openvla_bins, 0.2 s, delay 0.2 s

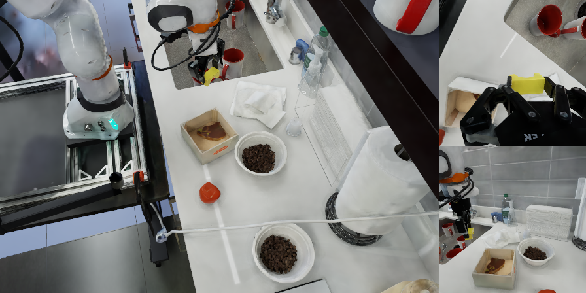R -35 -230 1133, 4 48 87, 65 -68 34, 61. Camera 942, 0 -55 -84

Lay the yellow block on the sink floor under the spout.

124 99 160 131 125 115 60
